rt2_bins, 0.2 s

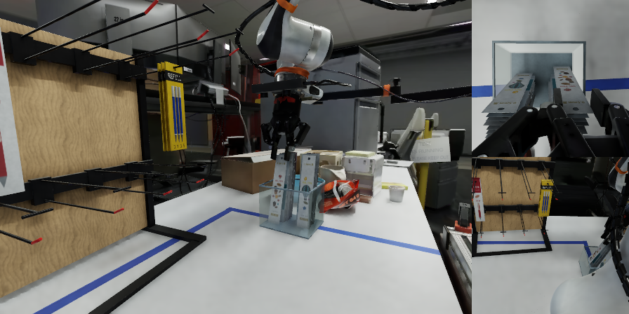R 439 -202 181, 2 30 -95, 100 -7 0, 32. Camera 191 398 267, 54 -83 -13, -84 -54 -2

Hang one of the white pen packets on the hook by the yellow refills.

0 128 128 139 128 128 128 255
